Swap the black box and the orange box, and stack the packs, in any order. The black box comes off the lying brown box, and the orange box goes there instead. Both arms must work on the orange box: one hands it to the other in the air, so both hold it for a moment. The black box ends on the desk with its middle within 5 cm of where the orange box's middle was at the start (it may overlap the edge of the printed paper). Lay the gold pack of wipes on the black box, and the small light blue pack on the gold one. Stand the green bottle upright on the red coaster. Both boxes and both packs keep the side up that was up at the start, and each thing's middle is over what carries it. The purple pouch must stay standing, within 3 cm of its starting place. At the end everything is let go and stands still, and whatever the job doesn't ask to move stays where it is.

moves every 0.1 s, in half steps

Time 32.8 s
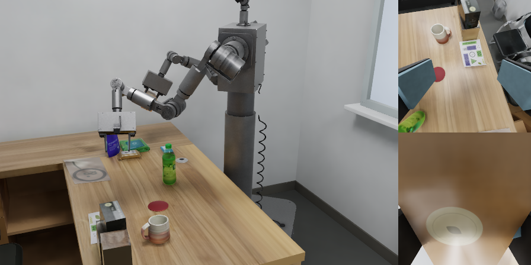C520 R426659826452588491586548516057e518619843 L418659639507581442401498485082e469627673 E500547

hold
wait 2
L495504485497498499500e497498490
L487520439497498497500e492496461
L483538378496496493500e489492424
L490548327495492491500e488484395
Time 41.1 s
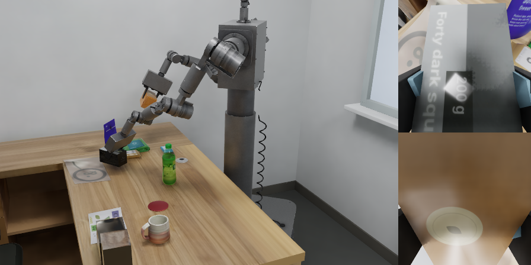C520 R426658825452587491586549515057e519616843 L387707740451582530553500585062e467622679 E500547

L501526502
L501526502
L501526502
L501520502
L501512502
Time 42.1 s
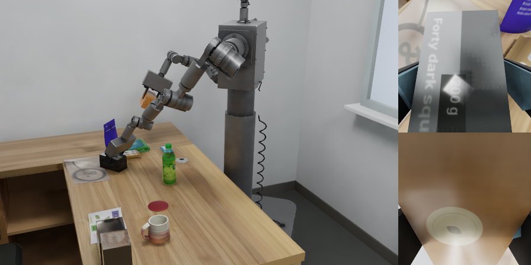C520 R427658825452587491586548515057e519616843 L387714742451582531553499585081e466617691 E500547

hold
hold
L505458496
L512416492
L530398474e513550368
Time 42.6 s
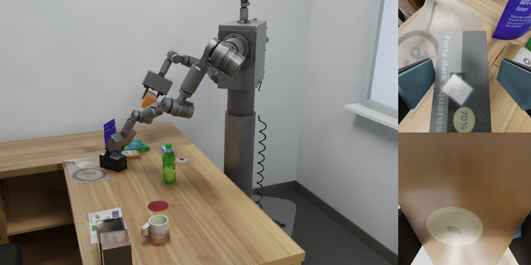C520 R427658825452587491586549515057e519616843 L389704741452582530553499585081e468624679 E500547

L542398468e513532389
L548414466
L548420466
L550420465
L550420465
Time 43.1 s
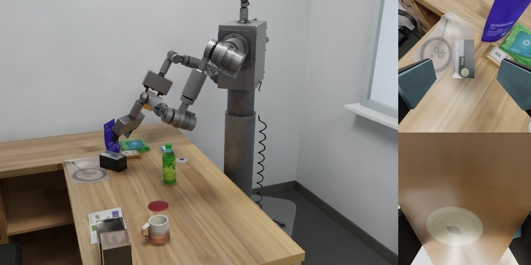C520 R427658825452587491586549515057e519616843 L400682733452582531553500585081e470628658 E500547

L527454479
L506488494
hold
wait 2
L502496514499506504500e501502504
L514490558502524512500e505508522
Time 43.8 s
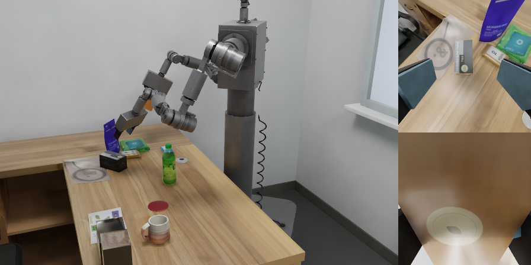C520 R426658825452587491586549515057e519616843 L405676734451581533557501582081e471628656 E500547

L531476614503544522500e511516541
L551460658504560534500e516518558
L570440685507568544500e521518567
L589424690509570550500e523518573
L598414679510566551500e524514570
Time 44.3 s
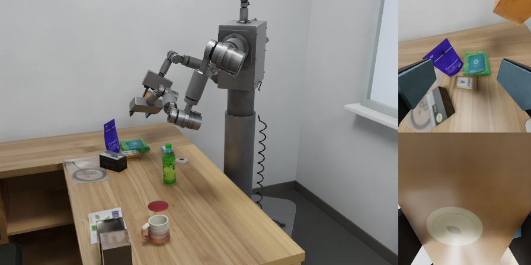C520 R426658825452587491586549515057e519616843 L421661778453559566588528538081e475632671 E500547

L598414652511556549500e523510562
L584424614510542539500e519506548
L554452567507526523500e513504529
L520482525503510510500e505502511
L503498503
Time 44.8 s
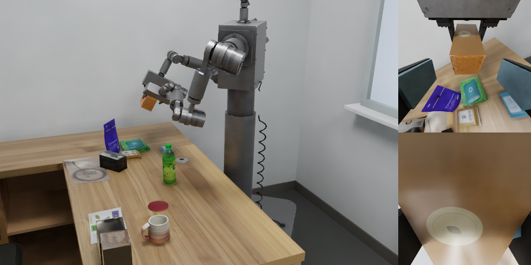C520 R426658825452587491586549515057e519616842 L436647799460543581586548516081e479633680 E500547

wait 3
B498503506
B496506511
B495509517
B494512519
B493513520
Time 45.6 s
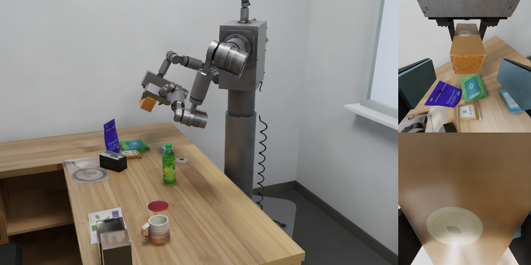C520 R425658820453588490586548518057e517616839 L435648793458544580586548518081e482633676 E500547

B494514520
B494514520
B494514521
B494514521
B494514521
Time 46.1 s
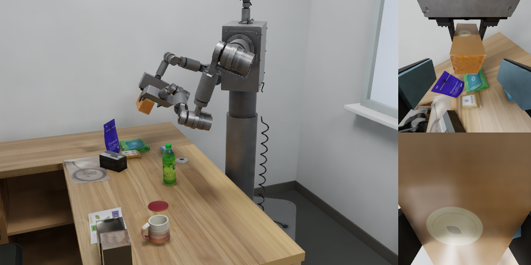C520 R423658808453588487585548522057e514616833 L435648782454544578584548523081e486633668 E500547

B494514521
B494514521
B494514520
B494514520
B494514520
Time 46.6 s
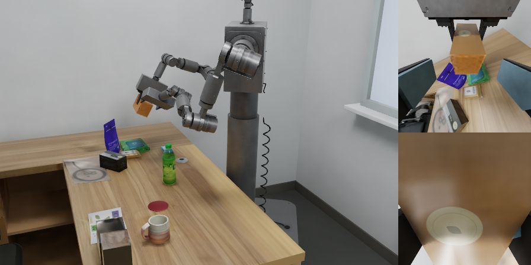C520 R422658796454588485584548526057e511616825 L434648771450544575583548527081e492633659 E500547

B494514521
B494514521
B494514521
B494514521
B494514520
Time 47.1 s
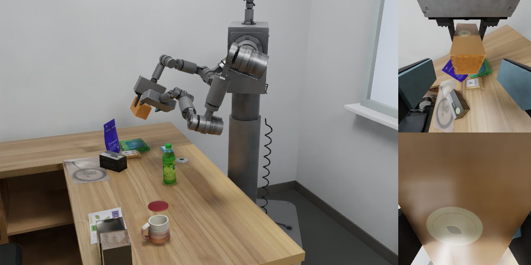C520 R421658785455588483582548530057e508616818 L434648760447544572582548531081e498633651 E500547

B494514520
B494514520
B494514521
B494514521
B494514521
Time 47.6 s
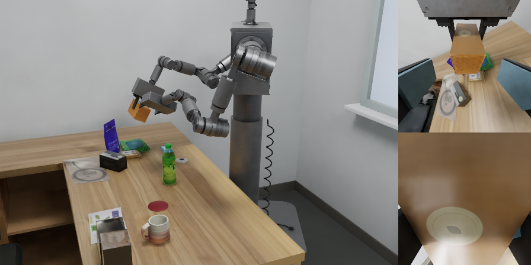C520 R420658774456588481581548534057e506616811 L435648750443544570580548535081e503633644 E500547

B493514521
B493513521
B493513520
B493513520
B493513520
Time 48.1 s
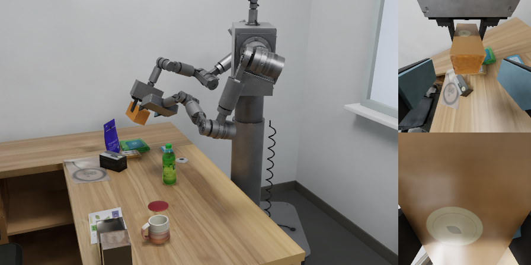C520 R420658761457588478579548538057e504616803 L436648738440544567578548539081e510633636 E500547

B492513520
B492513521
B492513521
B492514521
B492514521
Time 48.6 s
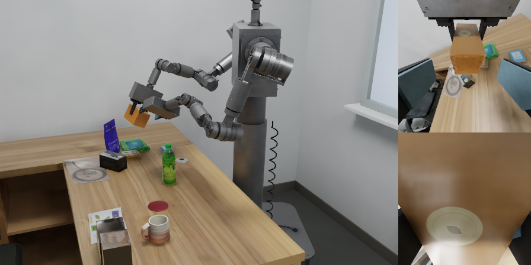C520 R421658749458588476577548542057e502616796 L438648727436544564576548543081e517633629 E500547

B492514521
B492513520
B493513520
B493513520
B493513521
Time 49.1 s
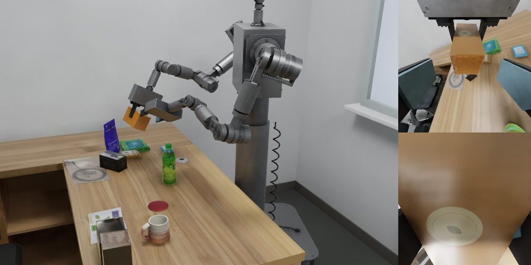C520 R422658739459588474575548546057e501616789 L440648717434544561574548546081e523633623 E500547

B492513521
B492513521
B492514521
B492514520
B493514520
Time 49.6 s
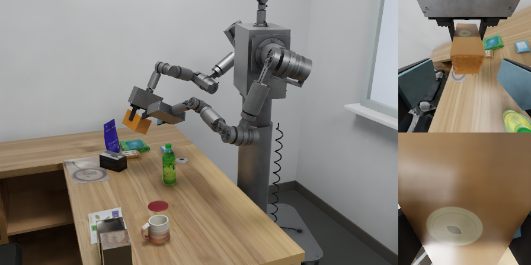C520 R424658726460588472572548550057e500616780 L443648706430544557571548551081e532633616 E500547

B493513520
B493513521
B492513521
B492513521
B492514521
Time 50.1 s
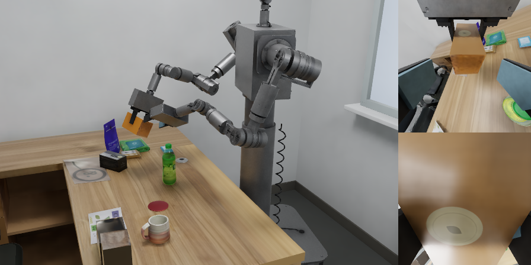C520 R426658714462588470569548553057e500616772 L447648695427544553569548554081e539633610 E500547

B492514520
B492514520
B492514520
B493513521
B493513521
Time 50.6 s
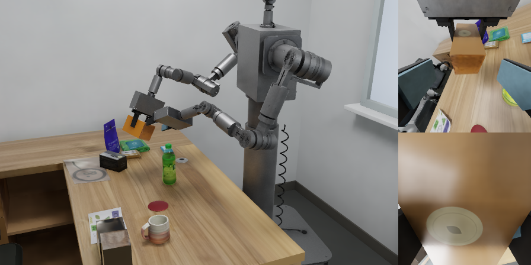C520 R429658703463588468567548557057e500616765 L451648685425544550566548557081e548633604 E500547

B493513521
B492513521
B492514520
B492514520
B492514520
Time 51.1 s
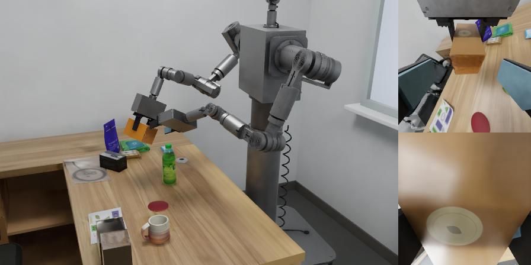C520 R433658692465588467564548560057e501616757 L455648675422544546563548561081e556633599 E500547

B493514521
B493513521
B493513521
B494510515
B496507509
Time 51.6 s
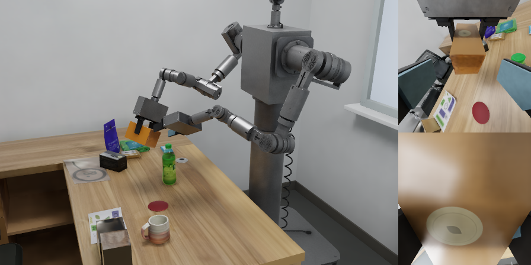C520 R437658682467588465561548563057e501616750 L460648665420544542560548564081e564633595 E500547

hold
hold
hold
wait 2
L490506505
L482512511
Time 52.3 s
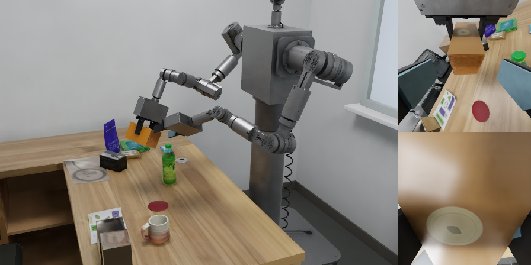C520 R437658680467588465560548563057e501616749 L460649665420544542560548564081e565633596 E500547

L479514512e502508539
L477512511e504510544
L478514514
L479512512
L479510512
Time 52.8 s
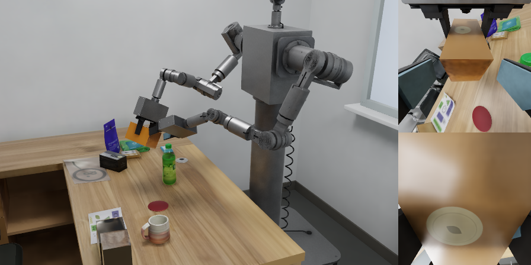C520 R437658680467588465560548563057e501616749 L454652668420544542560548564081e564633603 E500547

L484508509
L487508506
L487508508e497500520
L487508508e497500522
L489508509
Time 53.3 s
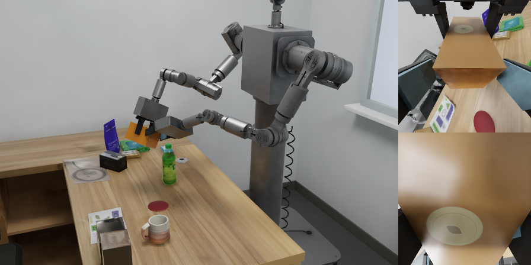C520 R437658680467588465560548563057e501616749 L450653670420543542560549564081e562632607 E500547

L489508507
L490506505
L490504505
L490504505
L492504504503500499500
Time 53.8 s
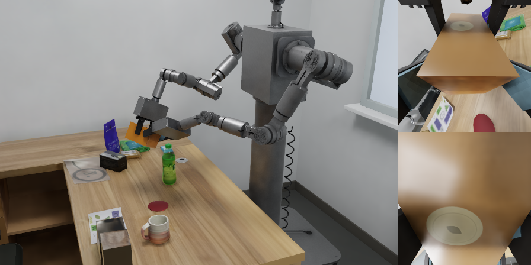C520 R437658680467588465560548563057e501616749 L448656672420544542560548564081e560631610 E500547

L493504502
L493504502
L494504504
L494504504
L495502502
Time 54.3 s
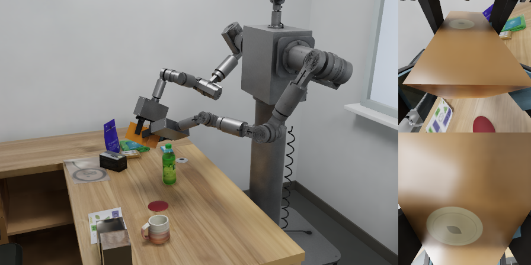C520 R437658680467588465560548563057e501616749 L446656673421544542560547564081e559630611 E500547

L497502501
L497502503
L495504502
L496504501
L497502501
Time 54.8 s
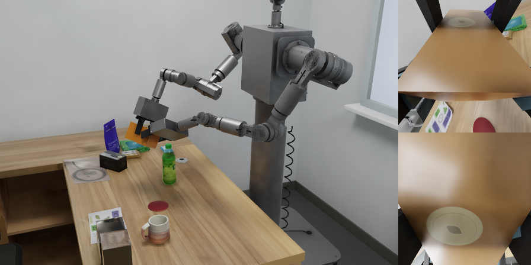C520 R437658680467588465560548563057e501616749 L445657673421544542560547564081e559629612 E500547

L497502503
L495502502
L495502502e492494493
L497502503e492496493
L497504501
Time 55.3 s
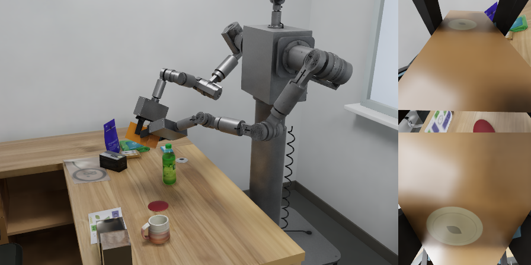C520 R437658680467588465560548563057e501616749 L444657674420543542560547565081e557628612 E500547

L498502499500500500494
L498500499500500500494
L500500500500500500488
L500502500500500500488
L500502500500500500488
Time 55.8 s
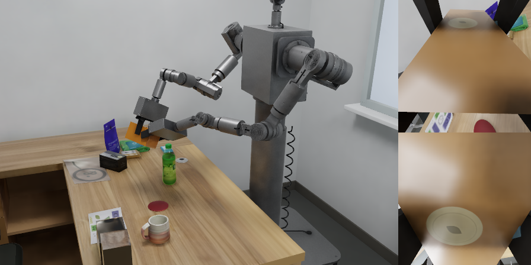C520 R437658680467587465561548563057e501616749 L444657674420543542560547564065e557628611 E500547

L500500500500500500488
L500502500500500500488
L500502500500500500488
L500502500500500500488
L500500500500500500494
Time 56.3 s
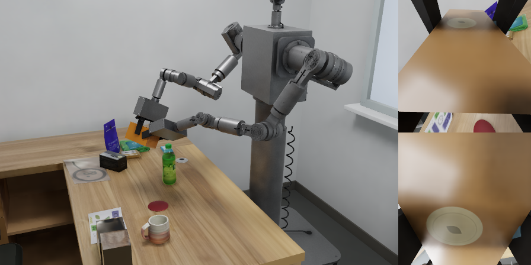C520 R437658680467587465561548563057e501616749 L444657674420543542560547564058e557628612 E500547

L500500500500500500494
L500500500499500502494
R500502500500500500525 L500502500500500500504
R500502500498500499525
R500502500500500500514
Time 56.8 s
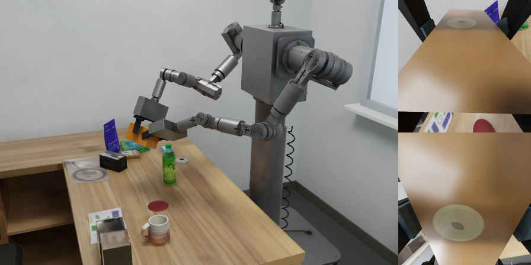C520 R437658680467587464560549563082e501616749 L444658674421544542560547565058e557628612 E500547

hold
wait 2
R505472516
R510444533
R510434537
R510434537e466492537
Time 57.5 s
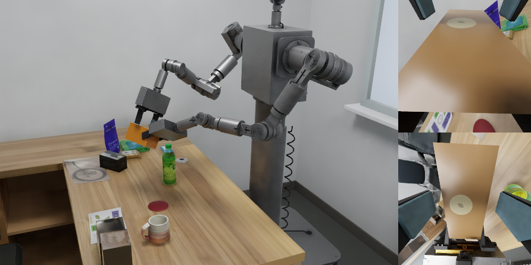C520 R440647686467587465560549563082e500616751 L444658673421544542560547565058e557628612 E500547

R504462520e472492533
R494492511
hold
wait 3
L498502495500498500500e502502501
L491506478501492498500e501502498
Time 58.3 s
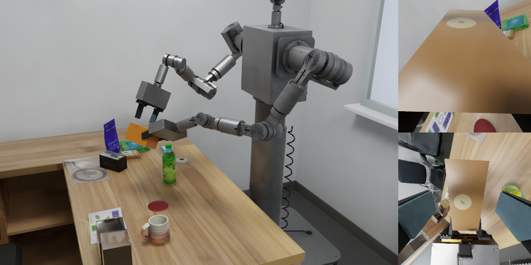C520 R439643689466587465560549563082e496615755 L444658673420544542560548564058e557628612 E500547

L481512456503486497500e498500493
L474516434506482496500e496498486
L468520413506476494500e496496482
L464522397508472494500e494496481
L464522384511468493500e495494477
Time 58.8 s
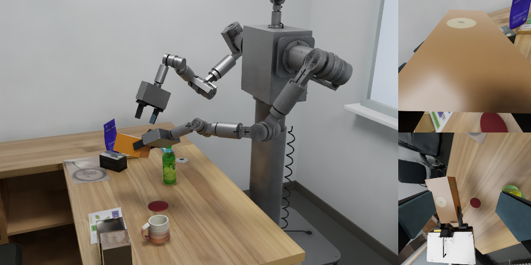C520 R439643689466587465560549563082e496615755 L436662651415546526546539580058e556627607 E500547

L466524372511464493500e494494475
L469522363512464496500e493492472
L475520358514462496500e495492471
L480518356514462496500e493490472
L485518358516462497500e493490472
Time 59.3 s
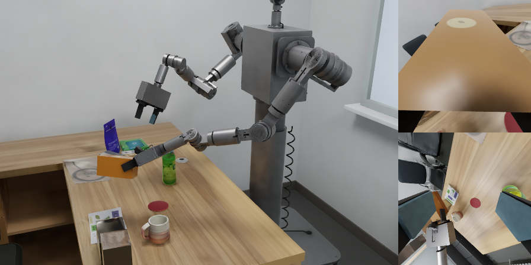C520 R439643689466587465560549563082e496615755 L429668614412548502516526595058e555625600 E500547

L493516360518462498500e495490471
L499514367517464500500e495490471
L503514374516466501500e496490473
L508512384516470501500e496490475
L510510398515472501500e497490478
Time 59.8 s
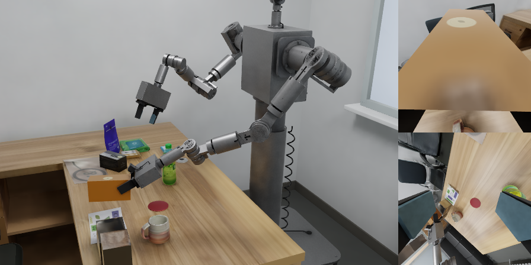C520 R439643689466587465560549563082e496615755 L430672581415549482485510598058e553622594 E500547

L511510411514474503500e496490482
L511508425512480502500e497492484
L510508440510484501500e498494487
L508504458508488503500e499496491
L506502477504492501500e500498494
